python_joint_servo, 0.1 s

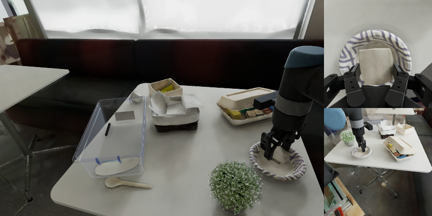R joints -215 -99 151 -142 -90 -7, 300 -45 59, 0 0 -100, -46 -89 0, 58. Camera 265 469 517, 57 -61 -55, -76 -64 -8
arm.servo_j([-3.745, -1.725, 2.641, -2.484, -1.573, -0.130])
arm.gripper.move(0.058)

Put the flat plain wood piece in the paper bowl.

arm.servo_j([-3.738, -1.607, 2.690, -2.650, -1.573, -0.124])
arm.gripper.move(0.071)
